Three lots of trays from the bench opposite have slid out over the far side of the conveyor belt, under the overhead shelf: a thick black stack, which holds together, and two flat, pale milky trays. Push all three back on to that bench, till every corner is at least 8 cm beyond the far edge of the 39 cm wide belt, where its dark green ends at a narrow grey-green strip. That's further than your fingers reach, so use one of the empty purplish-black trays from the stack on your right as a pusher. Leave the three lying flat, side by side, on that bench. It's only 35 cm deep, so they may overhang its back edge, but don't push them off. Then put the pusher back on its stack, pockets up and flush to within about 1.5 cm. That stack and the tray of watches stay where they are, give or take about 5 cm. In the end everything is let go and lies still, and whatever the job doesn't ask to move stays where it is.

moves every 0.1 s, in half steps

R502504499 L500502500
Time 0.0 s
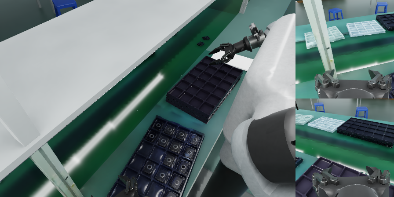C546 R576654470420558515517499599090e663635376 L470651311446558561576502565090e591611229

R503506498 L500504500
R503504498e522482497
R502504499e523480499 Le495488489
R503506498 Le495488489
hold
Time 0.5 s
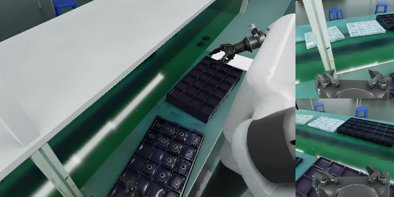C546 R576654470420558515517498599089e666632375 L470651311446558561576503565090e590609228

hold
R501502502e506494501
R505502504505498497500e519484504
R508504509510496493500e536468507
R509506510515492490500e551450511
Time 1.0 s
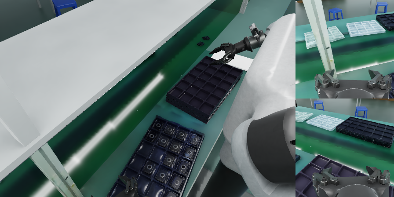C546 R577655472421559517515493599089e671627376 L470651311446558561576502565090e590609228

R507506510518490490500e563432518
R503506508519488492500e572414524
R498508501519486492500e574398532
R491508494516486494500e572384543
R483510485512486497500e566372552
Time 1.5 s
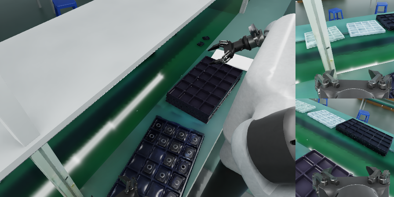C546 R576654475421557520506475597089e686605384 L470651311446558561576502565090e590609228

R476512475507486500500e555362564
R474516465501490504500e541358571
R476524461496496508500e525356580
R483534456490502509500e506362588
R494542456484508508500e489372594
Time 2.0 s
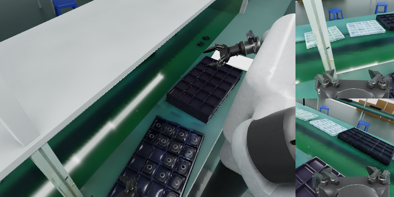C546 R569655471415549520507473596089e694575399 L470651311446558561576502565090e590609228

R508552458479514505500e475386599
R524562464475522502500e462402601
R542570469474528501500e452420597
R560580471473532496500e447438593
R577584475474534491500e444456586
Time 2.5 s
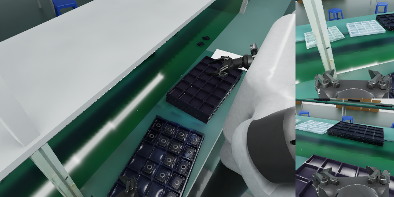C546 R576666468418548532532491594089e685553422 L470651311446558561576502565090e590609228

R590584476477536487500e444470578
R597578476481534486500e449482568
R593568473483530485500e456494556
R585558476486524486500e462498545
R566542480489518488500e474502532
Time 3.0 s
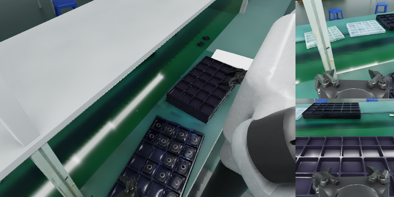C546 R598682465435561546558500582089e674548437 L470651311446558561576502565090e590609228

R542528484494510492500e483504518
R519512492498504497500e494502509
R505504497
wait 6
R501504502
R501508504
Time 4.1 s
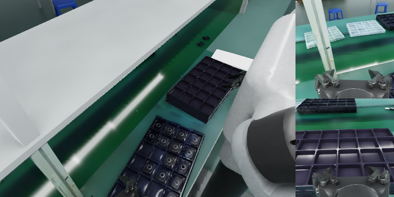C546 R603686463439564547561500579089e672549440 L470651311446558561576502565090e590609228

R500508507500498500500e518508480
R499506506e528508469
R499502510
R497506507
R497510502e520514479
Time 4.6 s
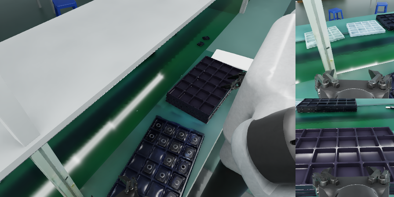C546 R603688464439564547561500579089e675551437 L470651311446558561576502565090e590609228

R497510502e529516468
R497504507
R497506507
R498510501e523516473
R498508501e529518461
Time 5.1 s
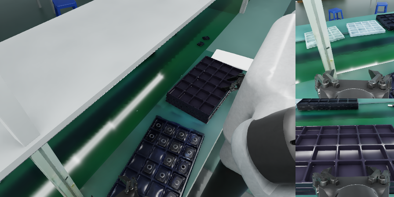C546 R603691464439565546560500580089e680555432 L470651311446558561576502565090e590609228

R500504507
R499508506
R497510502e518518473
R496508501e526520463
R499504506
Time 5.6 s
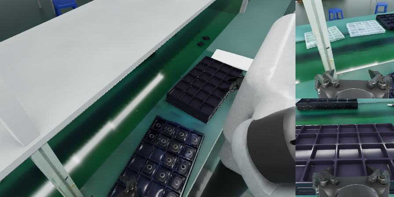C546 R602693464439564546560500580089e684559426 L470651311446558561576502565090e590609228

R501508504
R498510501e513516479
R500500500
R500500500
hold
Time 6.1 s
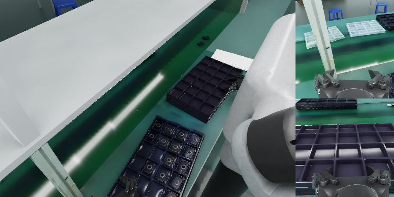C546 R602693465439564547561500580091e686560423 L470651311446558561576502565090e590609228

hold
R500498500
R500496500e503498493
R500496500500500500460
R499498498500500500460
R498500497500500500460
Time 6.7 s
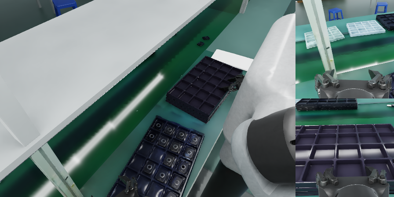C546 R602693465439564547561500580079e687560422 L470651311446558561576502565090e590609228

R502500499500500500460
R502500499500500500460
R502500499500500500460
R499490498
R500478500
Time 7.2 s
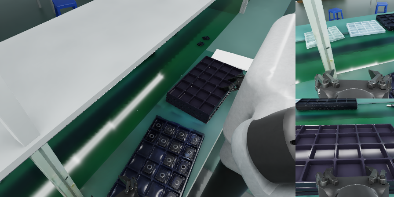C546 R603692465439564547561500580079e687559421 L470651311446558561576502565090e590609228

R500466500
R500462500e514474464
R500474500e512486471
R499486503
R497496502
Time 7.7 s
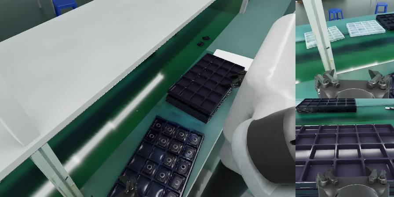C546 R603687465439564547561500579079e689555417 L470651311446558561576502565090e590609228

R494498499
R494498499
R496498501
R496498501
R497498499
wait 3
R470500513
R444500524
R450496519
R449496517501496502490
R445502525
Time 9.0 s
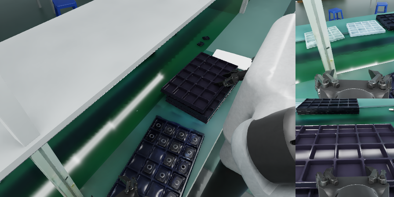C546 R595687468439564546560500580079e687559421 L470651311446558561576502565090e590609228

R442498525
R439496524
R436500526500498500490
R441498523
R440498526
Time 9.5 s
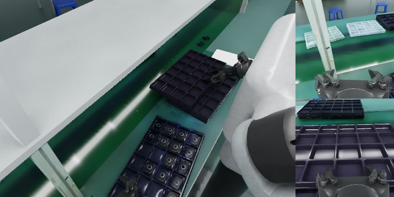C546 R578687474438564546559500580079e681564431 L470651311446558561576502565090e590609228

R440502529500498500490
R444500524
R444502524e457508551
R441506527501498497490
R442502522
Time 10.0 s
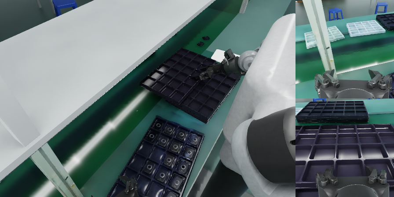C546 R564687481437564545558500581079e671568443 L470651311446558561576502565090e590609228

R441500523
R439504527500496500490
R444500524
R443500526
R440504529
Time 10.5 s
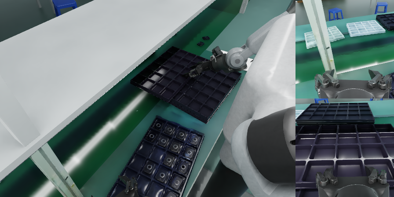C546 R551687486437564544558501582079e658568454 L470651311446558561576502565090e590609228

R442500525
R441500523
R439504527502496499490
R443500526
R453518520
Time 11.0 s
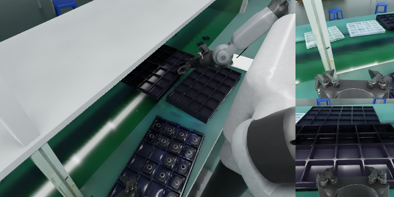C546 R537688492436563543556500583079e642567462 L470651311446558561576502565090e590609228

R463536517
R471536510
R483534504
R493534504
R499534503
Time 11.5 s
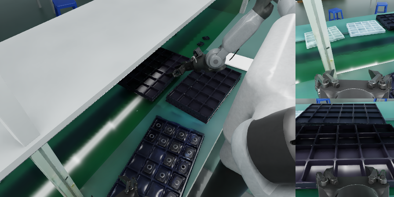C546 R531695494436563543556500583079e629568467 L470651311446558561576502565090e590609228

R499528503
R499522503
R501518504
R502514503
R502514503e500512500
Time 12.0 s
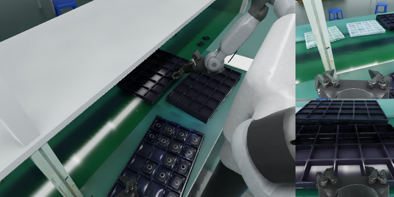C546 R531699495436563543555500583079e625570467 L470651311446558561576502565090e590609228

R499514503e502514499
R502514503
R505512504
R502508503
R501504504
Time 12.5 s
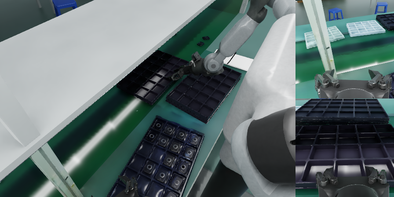C546 R531701495436564543555500583079e625573467 L470651311446558561576502565090e590609228

R502502503
R502502503
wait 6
Re527514494
Re552528487
R508500504e564536481
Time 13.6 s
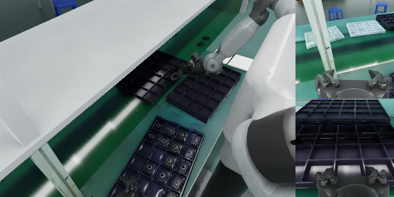C546 R529701495435563543555500583079e629576466 L470651311446558561576502565090e590609228

R512504504e565540475
R516508502e568544471
R528514503501500494490e571548466
R532514505502498492490
R536512510503500491490e551526475
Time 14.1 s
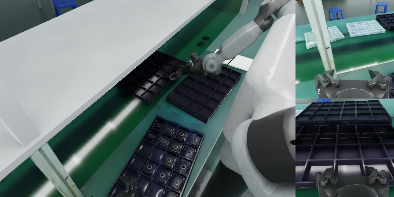C546 R527700494434562542556503583079e637582463 L470651311446558561576502565090e590609228

R531510510504500492490e544522480
R531510510503500493490
R536514510503498491490
R532508512504498492490
R528506513504498492490
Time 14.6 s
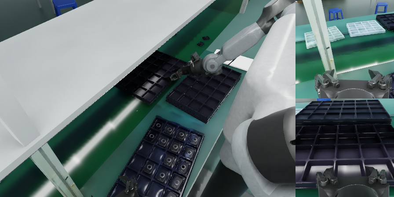C546 R529701494435563542556502583079e640585461 L470651311446558561576502565090e590609228

R521504510504500495490
R512502507
R505500504
hold
hold
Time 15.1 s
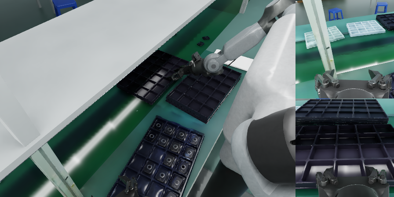C546 R531701495436563543556500583079e641585461 L470651311446558561576502565090e590609228

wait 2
R498504501
R495508503
R476506514
R458502524
R440496536
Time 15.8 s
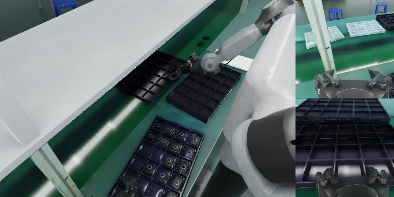C546 R528703498436564543555499583079e639587461 L470651311446558561576502565090e590609228

R431494541
R447492529
R441490527
R435496532
R444492524
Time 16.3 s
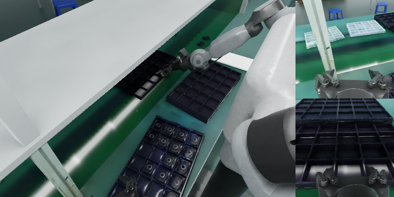C546 R515703507437564543556499583079e630592462 L470651311446558561576502565090e590609228

R440490526
R434492535
R442488529
R441488530
R435492536
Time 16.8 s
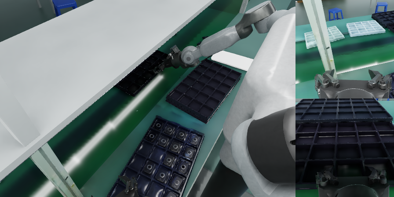C546 R504704514437564543555499583079e622596462 L470651311446558561576502565090e590609228

R442488529
R441488530
R435490536
R444488531
R441486530
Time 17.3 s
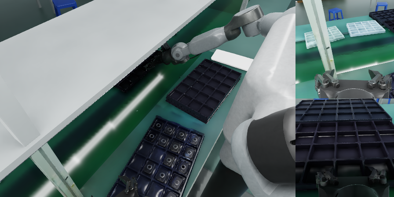C546 R492703521437564543555499583079e610600462 L470651311446558561576502565090e590609228

R435490536
R444486531
R446486527
R442490532
R480486506
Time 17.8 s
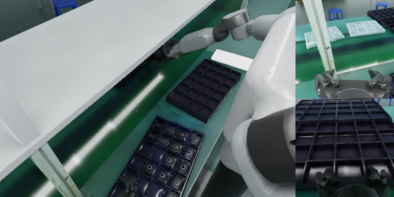C546 R481703528436564543556499583079e600603460 L470651311446558561576502565090e590609228

R524482474
R536490475
R549498476499502498490
R555494468498502497490
R550496464
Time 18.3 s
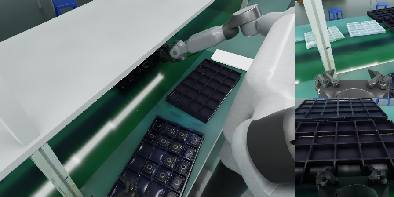C546 R491700521437564543556499583079e611599462 L470651311446558561576502565090e590609228

R556496469497500495490
R562496463496500493490
R554496466496500493490
R557496466496500493490
R559494463494500494490
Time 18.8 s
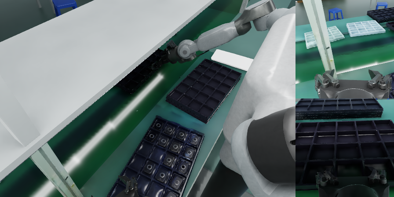C546 R502699514440568541556499583078e622594463 L470651311446558561576502565090e590609228

R554496466496500493490
R557498466496500493490
R560496460496498493490
R556498465496500493490
R546498457496500493490
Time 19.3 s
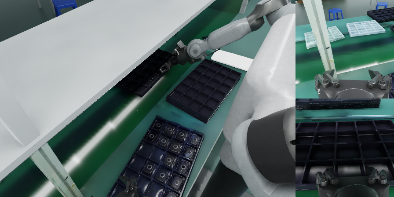C546 R517698504444573538556499583078e633587463 L470651311446558561576502565090e590609228

R536496439496500493490
R524498450
R497500449
R478500442
R469502436
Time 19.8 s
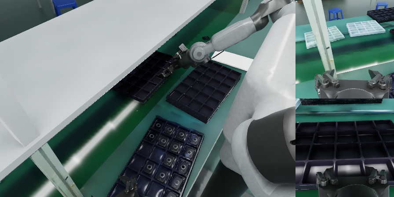C546 R520697494446575538556498583078e635586463 L470651311446558561576502565090e590609228

R464504432
R462502436
R460502438
R459502436
R459502436
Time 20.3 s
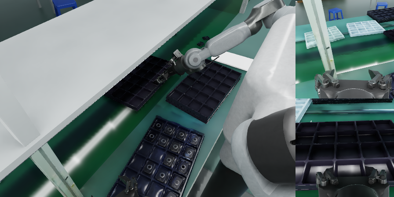C546 R511697479446575538556498583078e628591463 L470651311446558561576502565090e590609228

R459500436
R458500434
R456500435
R458500437
R456500435
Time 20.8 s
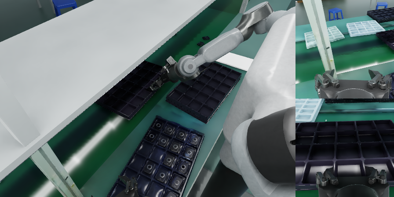C546 R502698465446576538556499583078e620598462 L470651311446558561576502565090e590609228

R456498435
R458498437
R456498435
R456498435
R459498439
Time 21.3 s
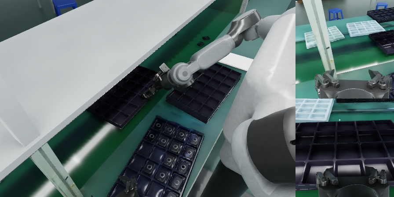C546 R493698451446576537556499583078e609604460 L470651311446558561576502565090e590609228

R459498439
R457498440
R458498441
R457498440
R459498443
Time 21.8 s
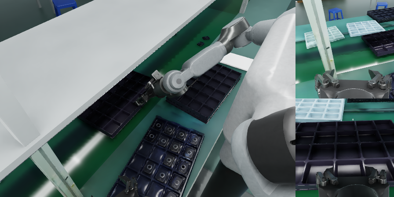C546 R485698439446576537556499583078e599610456 L470651311446558561576502565090e590609228

R461498442
R474498462
R481498472
R482498476
R478498471
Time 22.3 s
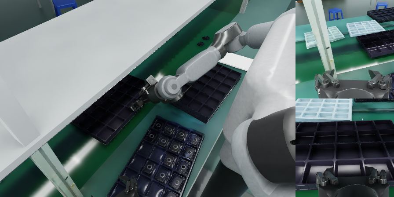C546 R479697430446576537556499583078e592614452 L470651311446558561576502565090e590609228

R482498473
R487498480
R490498485
R489500488
R491500490
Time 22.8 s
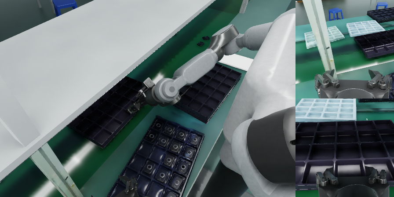C546 R477697427446575537556500583078e588616450 L470651311446558561576502565090e590609228

R492498488
R492498488
R493498490
R496500493
R496500498
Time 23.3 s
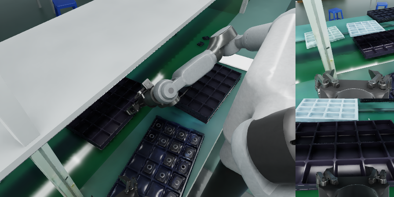C546 R476697425446575537556500583078e587616449 L470651311446558561576502565090e590609228

hold
hold
hold
hold
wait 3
R498508501
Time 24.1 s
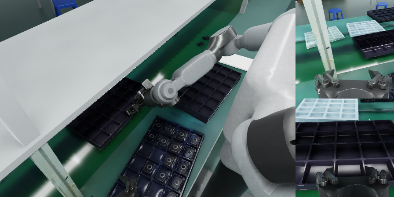C546 R475697425446575537556500583078e587616449 L470651311446558561576502565090e590609228

R495516503502500503490
R478514515 L489518519499496498500
R466510521 L480534538499492498500e456520489
R449502535 L479540551501492497500e444526489
R436496541 L482544548499494496500
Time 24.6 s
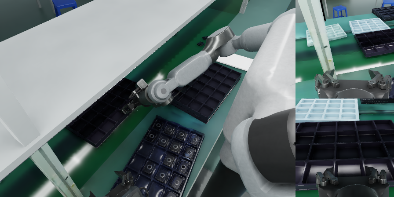C546 R468700430445575537555499583079e583616448 L466658317443559557572502569090e582613227

R452496530 L487528535
R454496529 L485526532501494497500
R445502532 L480534535498492497500e452526501
R455498530 L486524533e452508489
R454496531 L490524528499496498500
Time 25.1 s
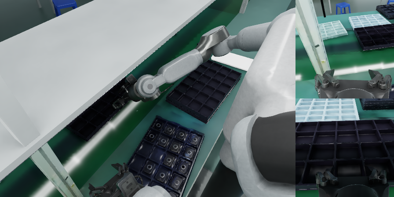C546 R456701437445574537555500583079e576615446 L461664325441560554569502573090e572620228

R446500534 L484530530501494497500
R455498530 L490524528e462510497
R454498531 L488522522499496498500e457502490
R444504535 L488524525497494499500
R455500530 L494520523
